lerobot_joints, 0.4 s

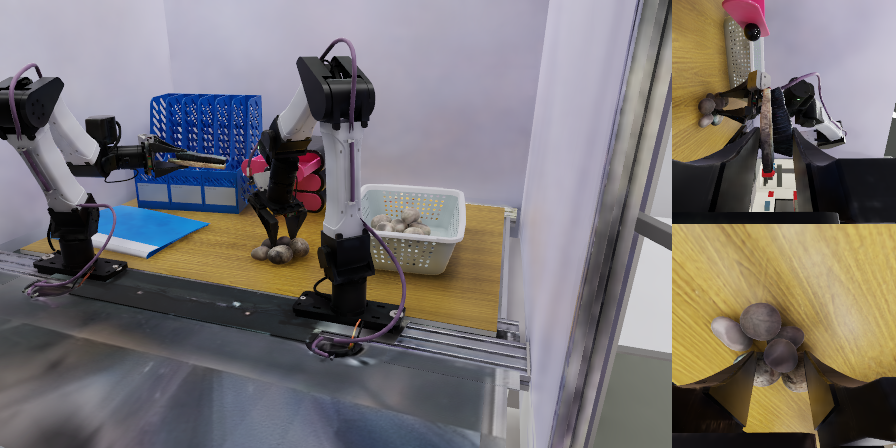R joints 46 94 56 -33 -3 -12, 217 -76 44, 18 28 -94, 84 -54 0, 48. L joints 13 65 14 48 68 -88, 246 189 205, 58 -82 -2, 2 -1 100, 32. Camera -763 -522 493, 89 28 -36, 31 -95 0
{"right_j1.pos": 45.5, "right_j2.pos": 93.7, "right_j3.pos": 56.0, "right_j4.pos": -32.8, "right_j5.pos": -3.5, "right_j6.pos": -11.6, "right_grip.pos": 57, "left_j1.pos": 13.1, "left_j2.pos": 64.5, "left_j3.pos": 13.9, "left_j4.pos": 48.3, "left_j5.pos": 67.8, "left_j6.pos": -88.4, "left_grip.pos": 38}

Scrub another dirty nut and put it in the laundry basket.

{"right_j1.pos": 45.5, "right_j2.pos": 96.5, "right_j3.pos": 58.4, "right_j4.pos": -33.9, "right_j5.pos": -3.6, "right_j6.pos": -11.6, "right_grip.pos": 57, "left_j1.pos": 13.1, "left_j2.pos": 64.5, "left_j3.pos": 13.9, "left_j4.pos": 48.3, "left_j5.pos": 67.8, "left_j6.pos": -88.4, "left_grip.pos": 0}
